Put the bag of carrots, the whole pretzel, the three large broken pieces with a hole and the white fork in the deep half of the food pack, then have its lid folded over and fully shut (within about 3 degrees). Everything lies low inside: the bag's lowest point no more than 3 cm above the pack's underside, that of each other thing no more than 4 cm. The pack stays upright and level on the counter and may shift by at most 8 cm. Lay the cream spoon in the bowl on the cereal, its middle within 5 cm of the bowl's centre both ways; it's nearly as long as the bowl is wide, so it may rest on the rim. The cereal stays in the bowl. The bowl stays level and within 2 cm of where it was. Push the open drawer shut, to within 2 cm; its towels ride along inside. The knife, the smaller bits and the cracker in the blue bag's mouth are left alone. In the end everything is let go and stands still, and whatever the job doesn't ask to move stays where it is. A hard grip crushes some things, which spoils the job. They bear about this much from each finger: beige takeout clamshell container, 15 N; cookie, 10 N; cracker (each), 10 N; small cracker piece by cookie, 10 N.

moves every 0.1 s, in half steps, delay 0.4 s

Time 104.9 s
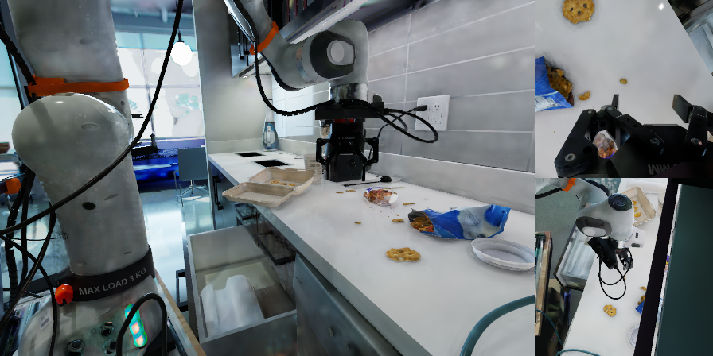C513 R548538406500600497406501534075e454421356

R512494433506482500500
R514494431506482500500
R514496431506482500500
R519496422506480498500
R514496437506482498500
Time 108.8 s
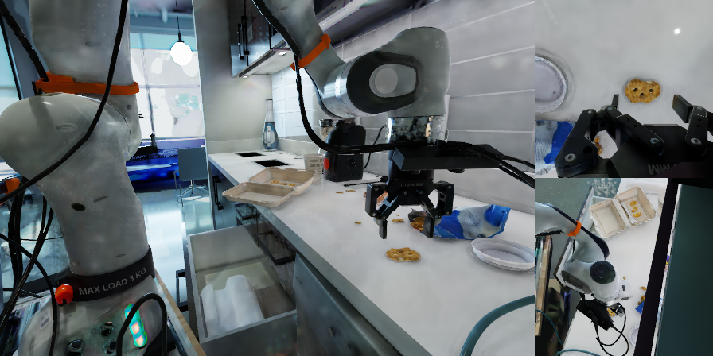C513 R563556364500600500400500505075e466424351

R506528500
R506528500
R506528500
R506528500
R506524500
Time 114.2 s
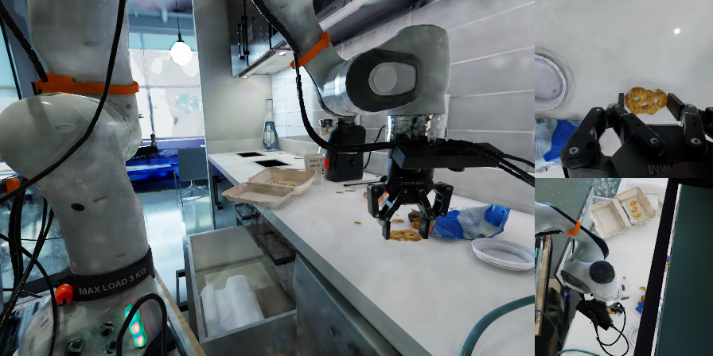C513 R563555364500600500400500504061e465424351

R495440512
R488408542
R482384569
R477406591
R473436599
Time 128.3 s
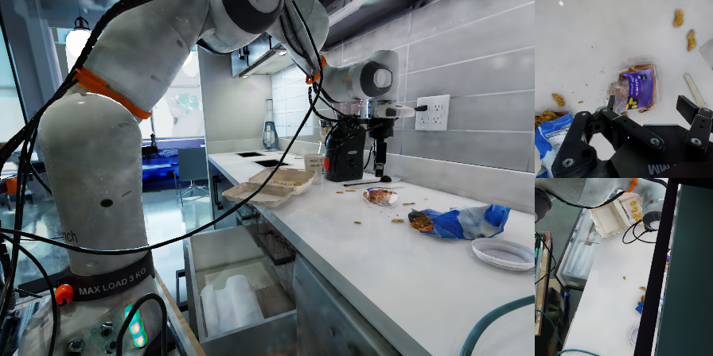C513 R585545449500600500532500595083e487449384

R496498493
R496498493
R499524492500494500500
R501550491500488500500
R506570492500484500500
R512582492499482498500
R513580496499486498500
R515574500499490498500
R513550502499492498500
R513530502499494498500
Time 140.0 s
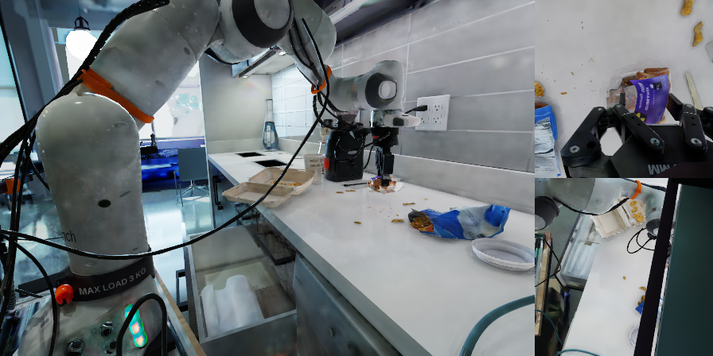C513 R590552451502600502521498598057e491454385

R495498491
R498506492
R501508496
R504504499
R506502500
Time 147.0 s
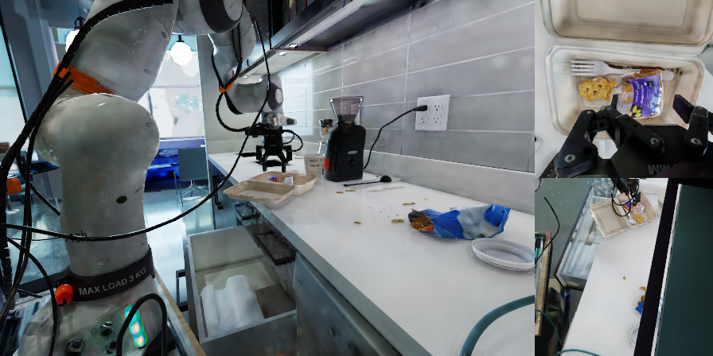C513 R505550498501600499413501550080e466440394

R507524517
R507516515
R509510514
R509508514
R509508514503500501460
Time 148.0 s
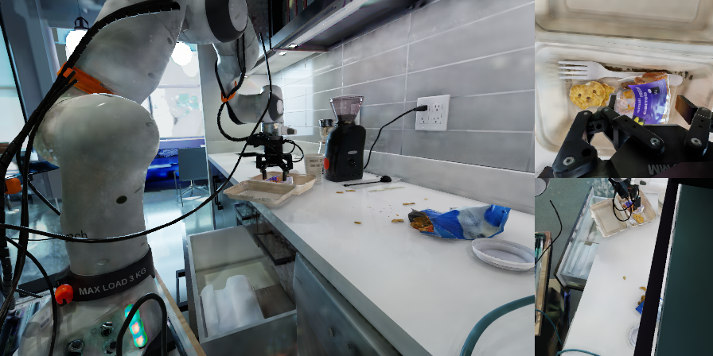C513 R505558498500600499413501549076e467443396

R500506500500500500460
R499506498500500500460
R497504497
R497504497
R497504497
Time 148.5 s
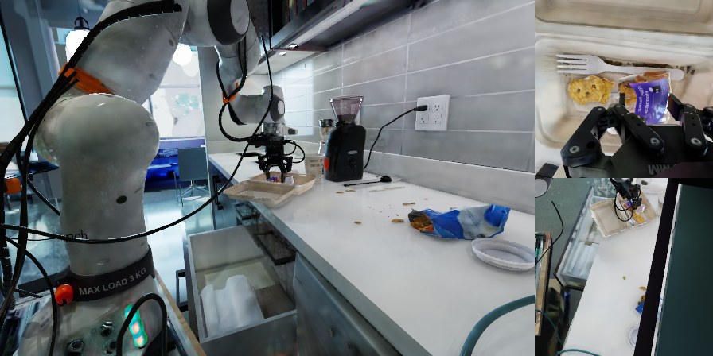C513 R506558500500600500413500549058e468444397

R497504497
R497488497
R499472496
R497458499
R496444499498502501490
R490444503498510501490
R486450502498518501460
R485460499499518503460
R482472495497514503460
R481492493497508503464
R479504492495506504472
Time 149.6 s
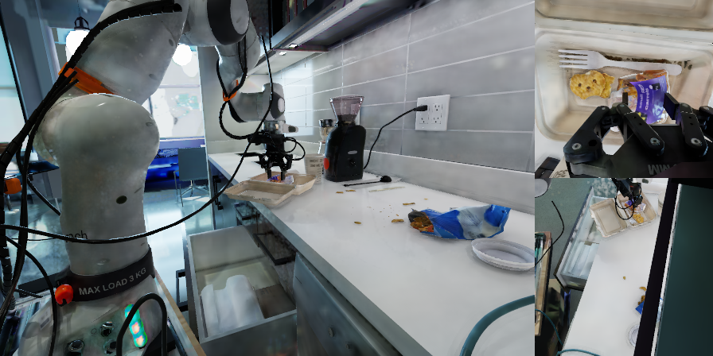C513 R507555502501600501413500550047e468444397

R478514490495506504482
R478522490495506504492
R480528490495506504500
R480532490495506504500
R480538490495504504500
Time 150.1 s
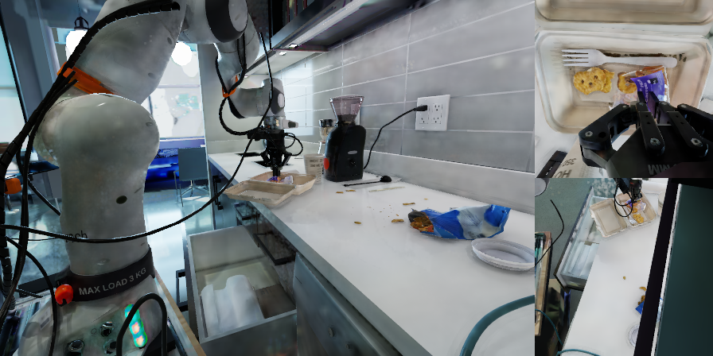C513 R507552503502600502416500554004e467443396

R480542490495504504500
R480542490495504504500
R480542490495504504500
R480542490495504504500
R480542490495504504500
R480542490495504504540
R480542490495504504540
R482542489495504504540
R485542486495506504540
R490540482495506504540
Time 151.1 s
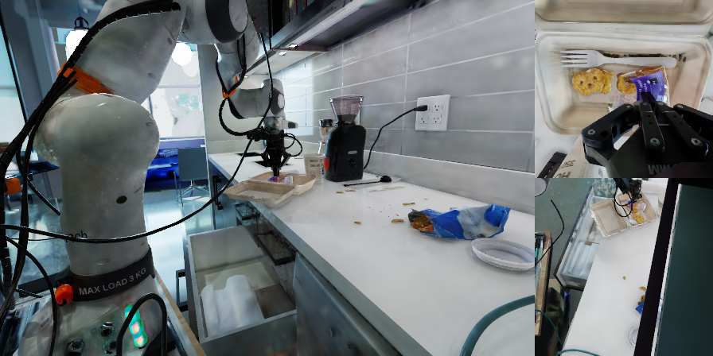C513 R507553503501600502416500554001e467443396

R495540478495506504540
R499538477493506504536
R499536477493506504527
R499532477495506504518
R500528479494506502509
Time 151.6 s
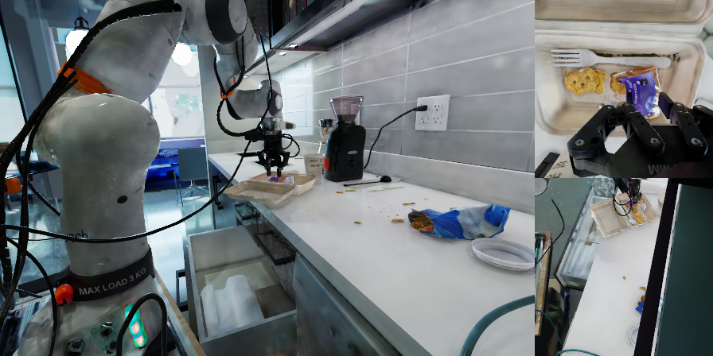C513 R505553504501600502415500553044e467444397

R502520480496506501500
R496504493
R495484504
R496472508
R495472506
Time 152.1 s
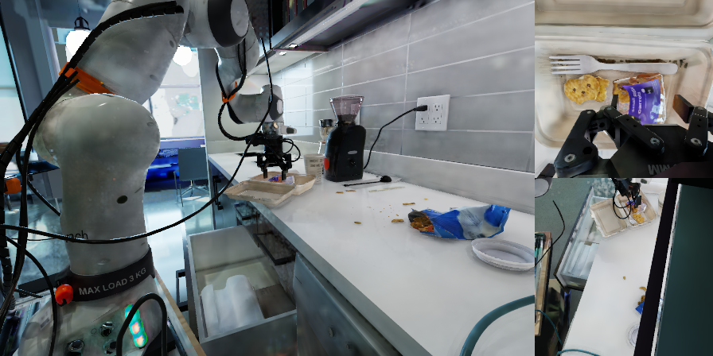C513 R505559502500600499416500554076e468445398

R495476504
R496484499
R496494495
R496502493
R497506490
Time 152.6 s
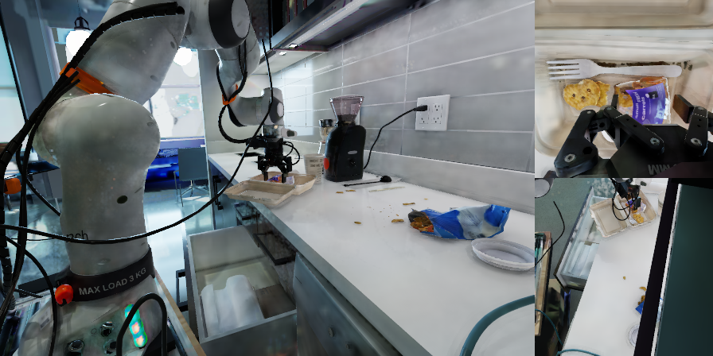C513 R505559502500600500417500556076e468445398

R498504492
R500502494
hold
hold
hold
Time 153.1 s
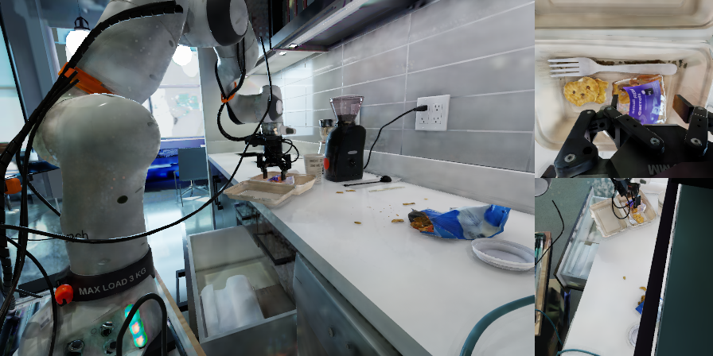C513 R505558502500600500417500556076e467444398

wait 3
R500470500
R500442500
R494418494504506505500
R489402487509512508500
R483412474515524514500
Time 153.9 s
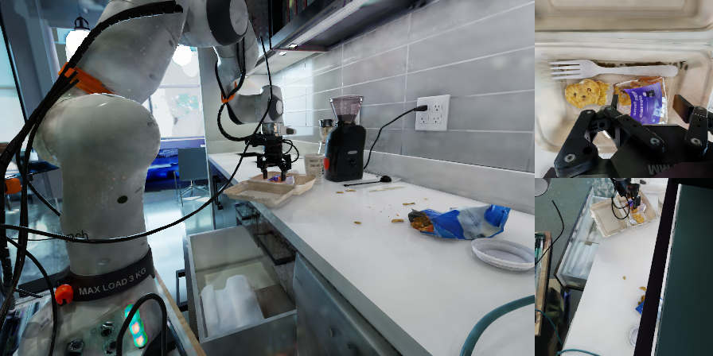C513 R505558501500600500417500556076e467444397

R478428457518532517500
R469446441521538521500
R462458434525542519500
R459470431525544519486
R459478429524544517486
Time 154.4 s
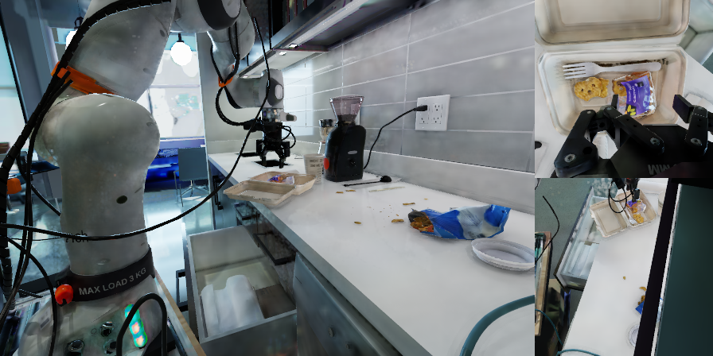C513 R503543500495600504422494562076e464438391

R461486430524544517489
R462490432526544517500
R464494432526542515500
R465496429525542513500
R464498427523542514500
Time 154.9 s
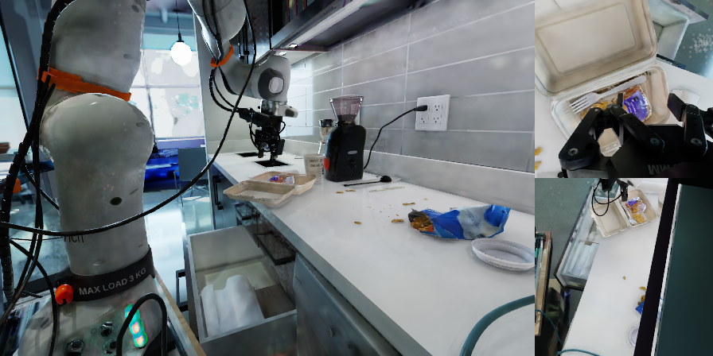C513 R497536489483596521443473578062e457427377

R464498425523540514500
R466498425523540514500
R468498424523540514500
R468498426523540512500
R467500429521540512500
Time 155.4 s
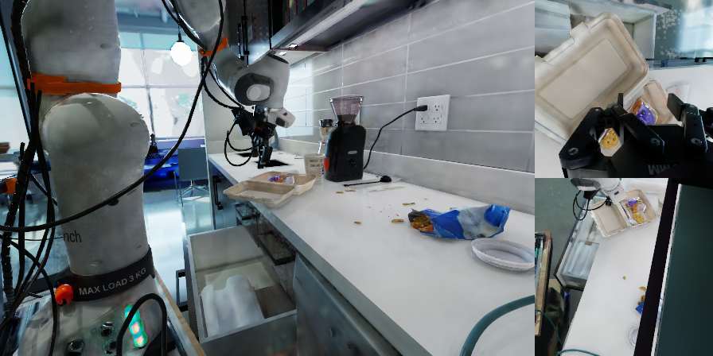C513 R489535478477588542473453584062e447421365

R466504431521540512500
R466508433521540514500
R471512440521538512500
R475514447518534511500
R480512458515528508500
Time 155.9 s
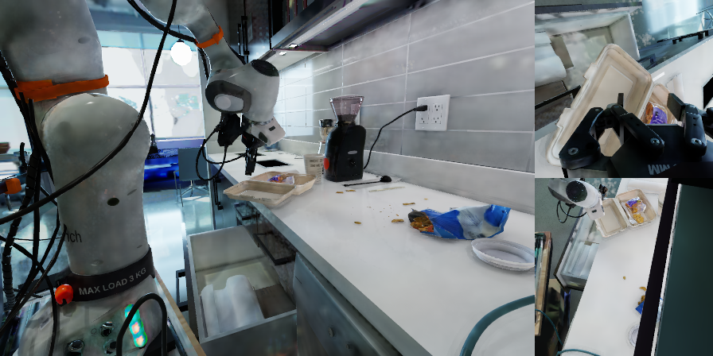C513 R482536465480577561504439579062e435418353

R490506474509516503500
R495504483507512502500
R496504489507510502500
R495506491508510504500
R493508492506508505500
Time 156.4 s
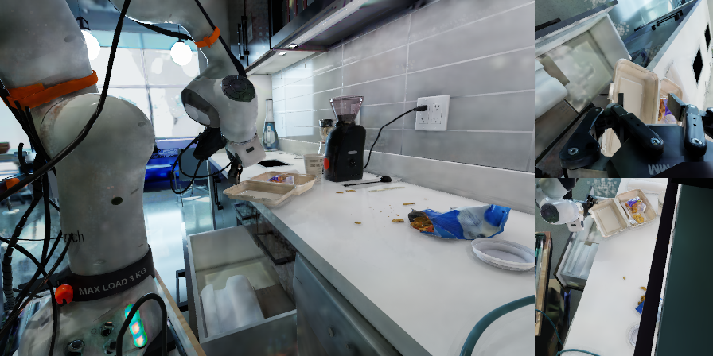C513 R476540455489566574529431566062e428418345

R492506494506508505500
R490504495508508504500
R490504495507506502500
R491502499506502500500
R493498504
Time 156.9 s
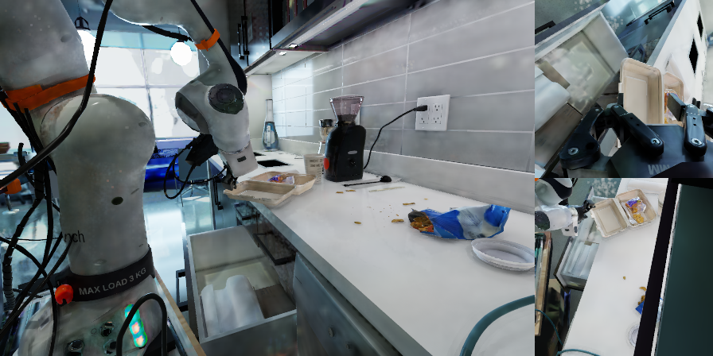C513 R475542451493563577537430561062e426419343

R496494508
R497494509
R499494509
R499496509
R499496509
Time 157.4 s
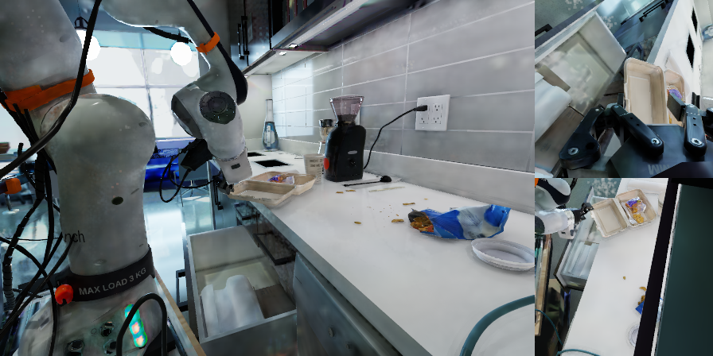C513 R474543449496561579542429557062e426419342

R500498506
R500498506
R502498506
R502500506
hold
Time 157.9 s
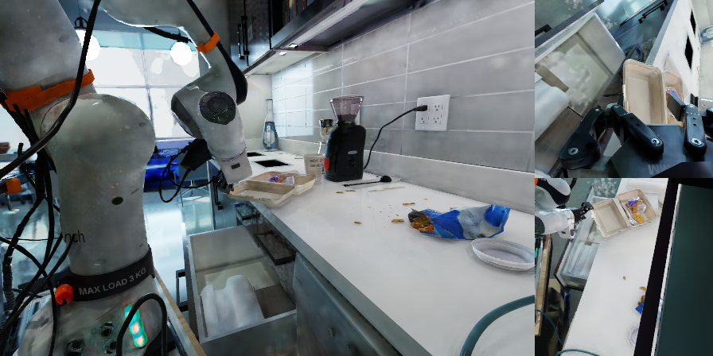C513 R474543449495560580541428556062e425419342

hold
hold
R500504500
R502504499
R502504499
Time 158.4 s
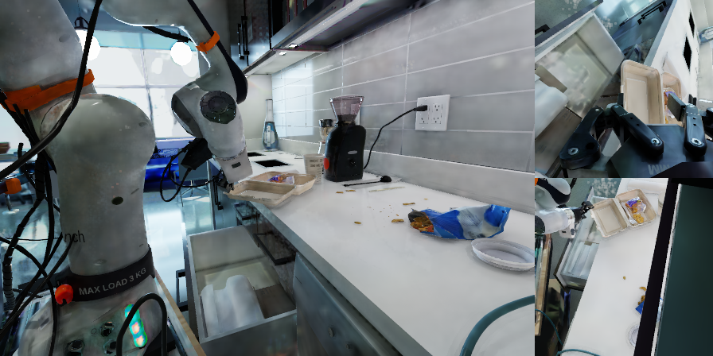C513 R474542450495560580540428556062e426419342

R502504499
R508526506
R513546515500502500500
R519566521502502499500
R522578529504500499500
R527578533
R531572538
R532560542
R531548545
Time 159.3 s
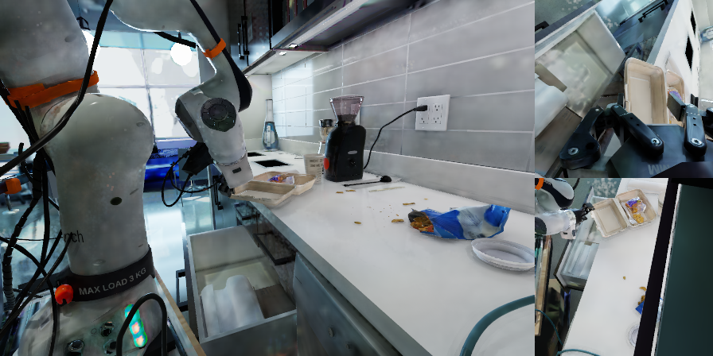C513 R475547451496559580539427556062e430418347

R530534543
R529522537
R524504528
R521490521
R514474510497502499500
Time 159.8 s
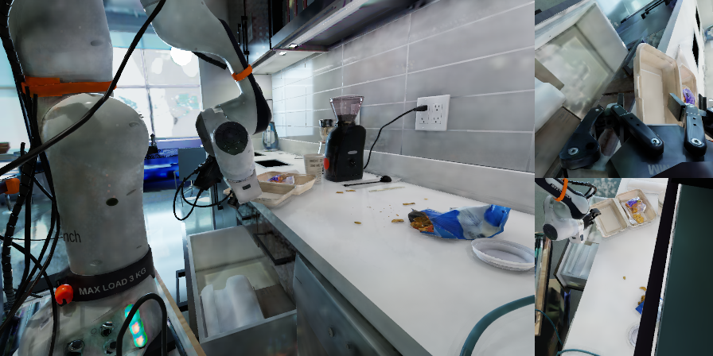C513 R479557457495559580539427556062e444420361

R509462501496502501500
R505448496493502504500
R498434494489500506500
R498424494487500506500
R497418497487500506500
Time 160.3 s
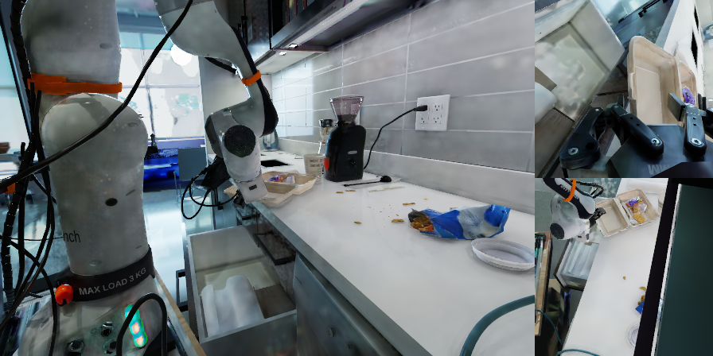C513 R482558462495559581540427555062e448421365

R494436495491502505500
R494456494494502502500
R493484490
R494504487
R494512487
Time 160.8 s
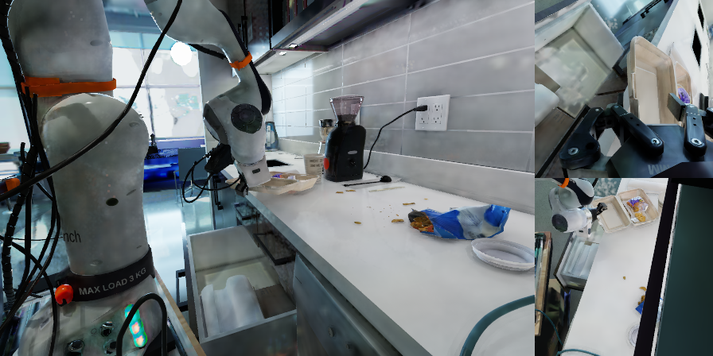C513 R484549463492563577543432560062e442419360

R494516489
R495518491
R498520492
R498516494
R501510496
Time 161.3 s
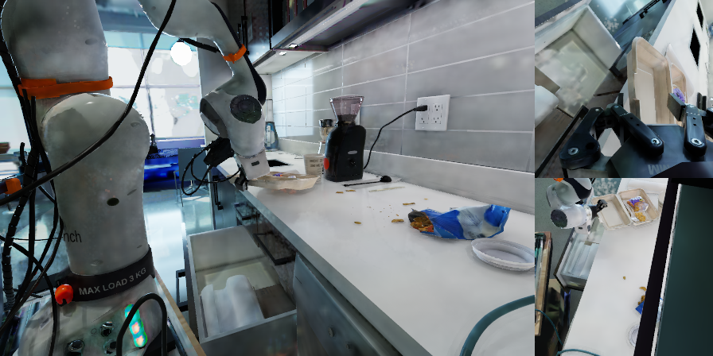C513 R483546463493564577543433560062e440419358

R501504497
hold
R504498499
R504498499
R504498499
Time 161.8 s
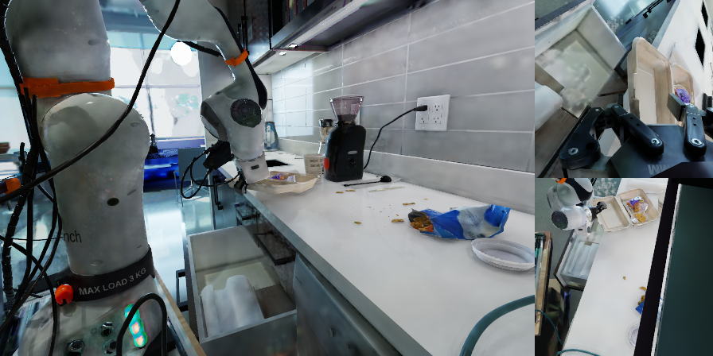C513 R483549462492565576543434561062e441419359

hold
hold
hold
hold
hold
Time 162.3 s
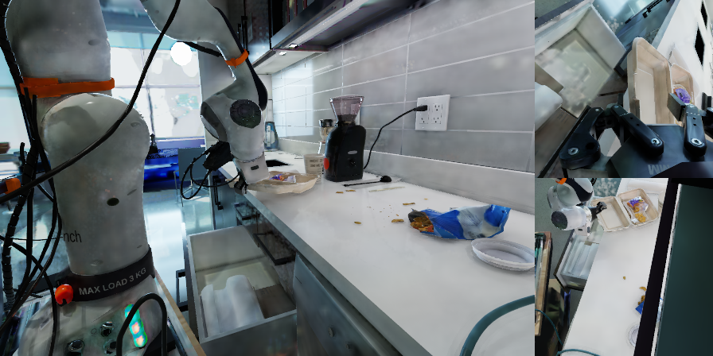C513 R483549462492564576543433561062e441419360

hold
hold
hold
hold
R503506503
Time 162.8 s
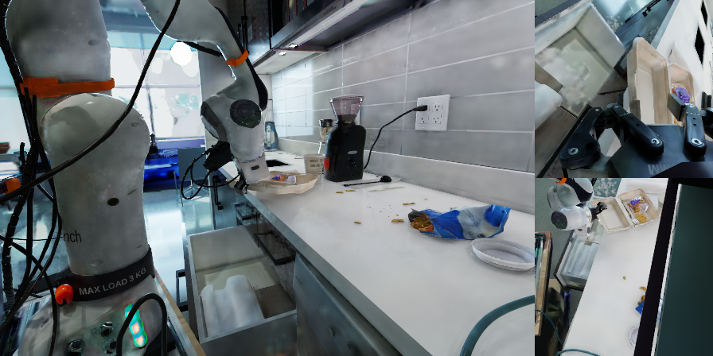C513 R483549462493565576543433561062e441419360

R511514507503500497500
R516524510505498496500
R519532513505498496500
R514530512
R510524512
R506502511
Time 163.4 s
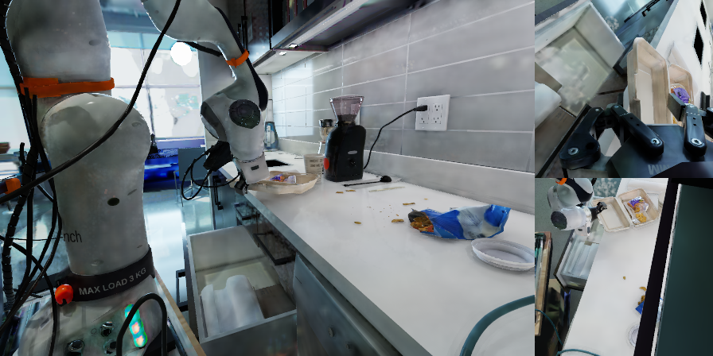C513 R484549462494564577543432560062e442419360

R506480511502498506500
R506464511500498506500
R504454507498498507500
R504446507496498508500
R506442505494500506500
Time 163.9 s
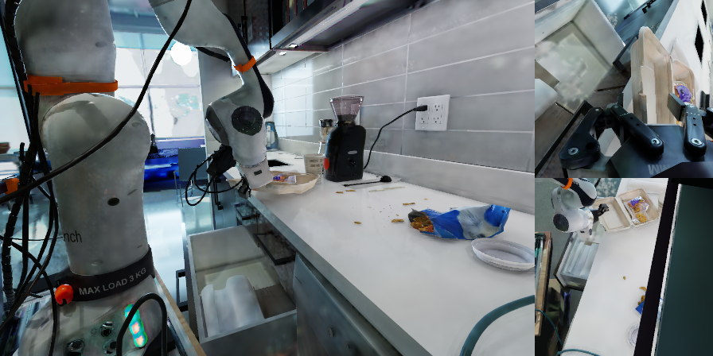C513 R486552464495564577541431560062e445420363

R506440506490500507500
R507440510485502507500
R509442514483504505500
R510442518481506506500
R514444523478508503500
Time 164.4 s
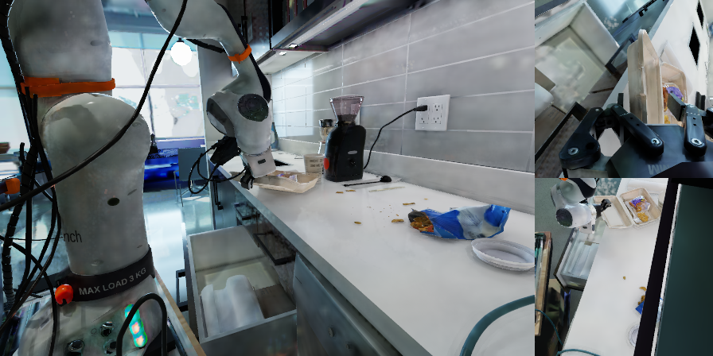C513 R488545466493564576543433561062e442419360

R519446527473510502500
R512462519480508502500
R504480511488506502500
R500498500492502502500
R498508492494500502500
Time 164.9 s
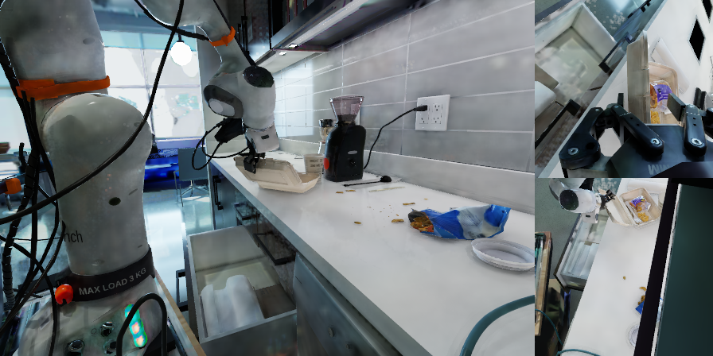C513 R491534470493571570546440566062e438419356

R498508492494500502500
R498508492
R498508492
R498508492
R498506494
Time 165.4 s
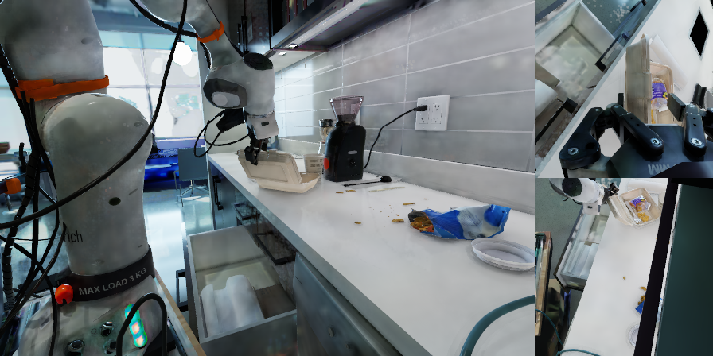C513 R492529473495575566548444567062e437418355

R497504497
R497502499
hold
hold
hold
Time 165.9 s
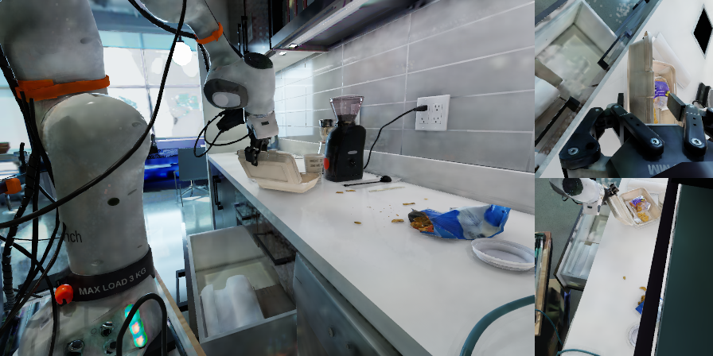C513 R493530472495576565548445568062e436419355

R503492503498500501500
R509486508
R512478513496502501500
R517472520494502502500
R518468524494504502500
R517468526494504500500
R511476522
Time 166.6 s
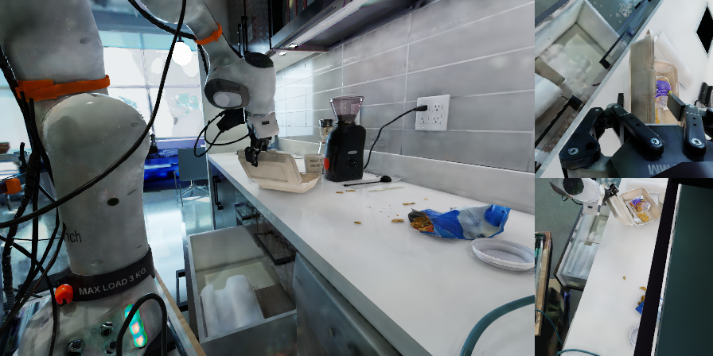C513 R493530472494577563548447570062e436419356

R507482517
R504490511
R505492509
R503492510
R503492510
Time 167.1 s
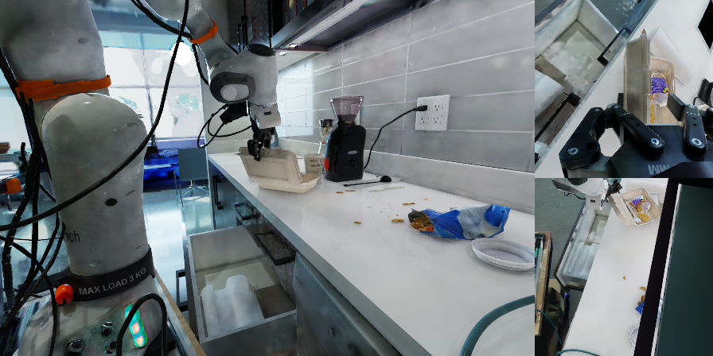C513 R495526474496580559549450571062e436419356

R503492510
R502496508
R502498506
hold
hold
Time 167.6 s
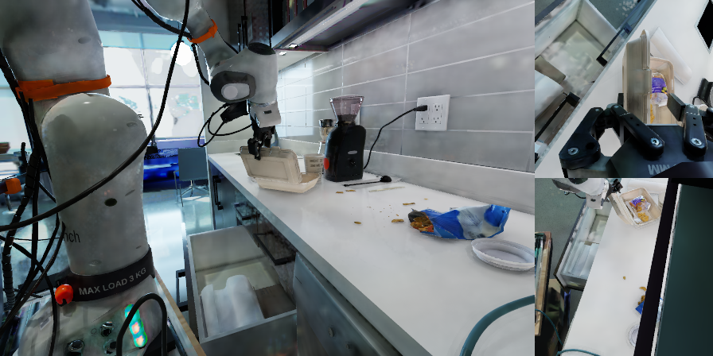C513 R495526475496580560550450571062e436419356

R501504502
R501504502
hold
hold
hold
hold
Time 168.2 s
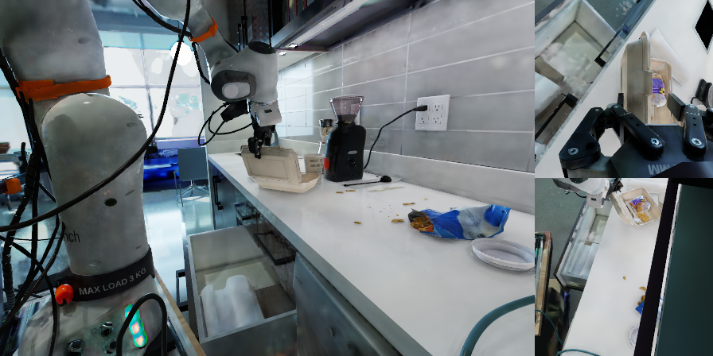C513 R496525475496580560550450571062e437419356

hold
R509492510494502500500
R519482521487504500500
R527476533485506499500
R530476543485506499500
R532482547487508498500
R534486548487508498500
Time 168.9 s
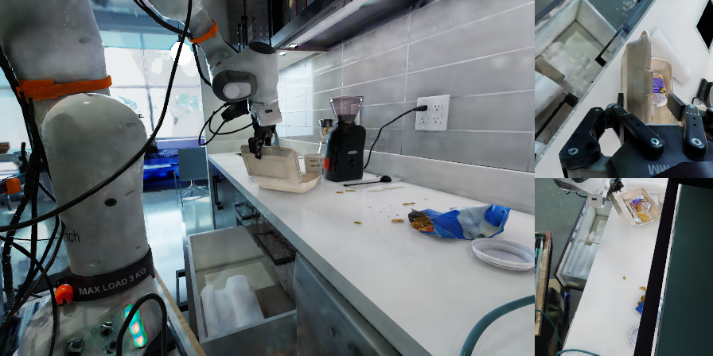C513 R496525476496581558550451572062e437419357

R535492550489508497500
R535494552491506497500
R536500554492506494500
R536504554494506494500
R538510555493506492500
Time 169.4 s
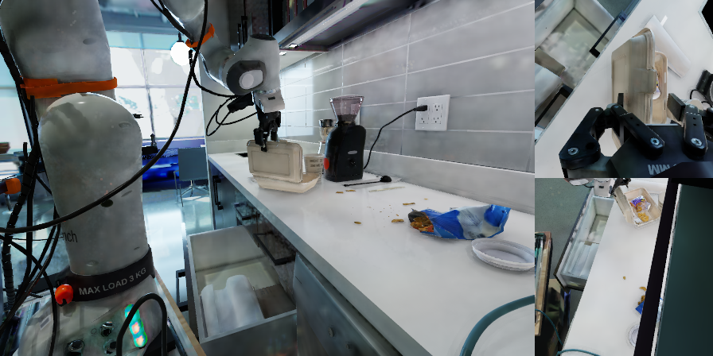C513 R502521482501587550551457574062e441419360

R539512557493506492500
R542518558494508489500
R544522559494508489500
R546530559494508487500
R547534561494508487500
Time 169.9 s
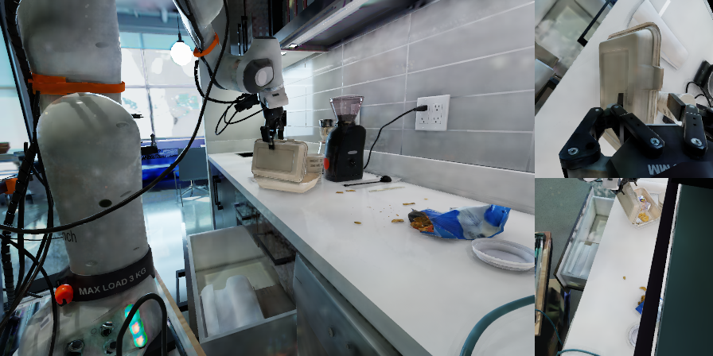C513 R509521490508590544552459575062e449422366

R545542561494508487500
R542546560494506489500
R530548549490504495500
R519546540485504500500
R508540527476502512460
